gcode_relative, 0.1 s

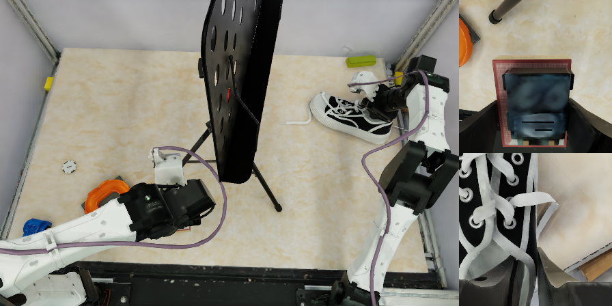R 529 -454 58, 39 29 -88, 87 -43 24, 12. L 188 96 125, 49 9 -87, 15 -99 -1, 66. Camera -7 -29 884, 42 0 -91, 3 -100 1

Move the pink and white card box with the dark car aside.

T1 G91 G1 X-0.2 Y-0.1 Z4.8 A0.0 B0.0 C0.0 S0.0
T2 G91 G1 X-5.0 Y-11.5 Z-5.7 A0.1 B0.1 C-1.2 S24.6
